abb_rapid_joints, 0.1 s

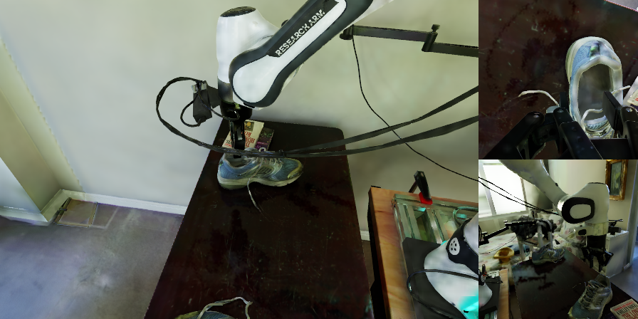R joints -29 15 11 -124 -5 140 145, 540 -177 154, 0 -1 -100, 36 -93 1, 40. Camera 389 380 642, 19 -71 -67, -97 -25 0
MoveAbsJ [-29.2,15.0,11.5,-123.6,-5.3,140.0,145.1], vmax, fine, tool0;
g_MoveTo 40.4;

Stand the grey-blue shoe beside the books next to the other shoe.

MoveAbsJ [-29.4,15.3,11.6,-123.4,-5.0,139.7,144.9], vmax, fine, tool0;
g_MoveTo 40.2;
